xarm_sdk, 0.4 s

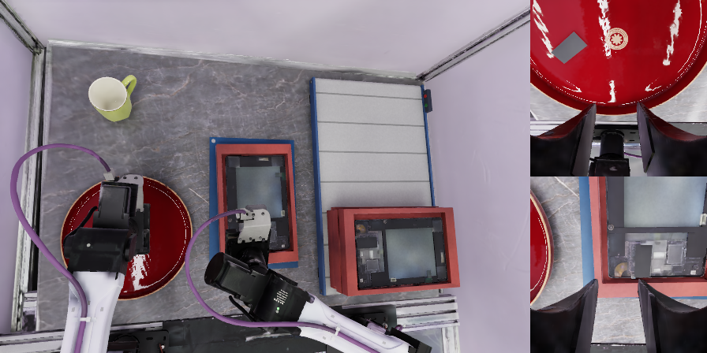R 251 46 139, 56 1 -83, 5 -100 1, 39. L 263 289 131, 13 2 -99, 1 -100 -2, 40. Camera 307 171 900, 13 -23 -96, -1 -97 23
right.set_servo_cartesian([251.2, 45.8, 138.7, 179.0, -34.1, 3.1])
right.set_gripper_position(398)
left.set_servo_cartesian([263.3, 289.3, 130.5, -178.9, -7.2, 0.3])
left.set_gripper_position(406)

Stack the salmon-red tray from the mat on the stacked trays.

right.set_gripper_position(402)
left.set_servo_cartesian([265.1, 288.5, 131.8, -179.1, -7.4, 0.4])
left.set_gripper_position(410)
